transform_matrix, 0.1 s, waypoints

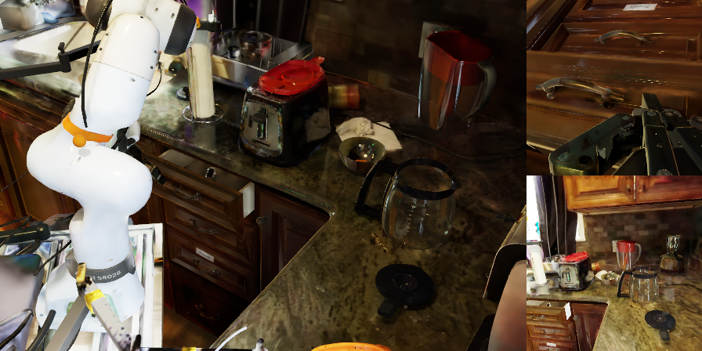R 91 486 -108, 60 13 -79, -55 79 -28, 0. Camera 202 -937 902, 10 81 -58, 99 -13 0
matrix: -0.586 -0.546 0.598 0.091 -0.599 0.790 0.134 0.486 -0.546 -0.279 -0.790 -0.108; gripper: 0.000

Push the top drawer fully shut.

matrix: -0.576 -0.560 0.595 0.117 -0.629 0.769 0.114 0.514 -0.521 -0.309 -0.796 -0.120
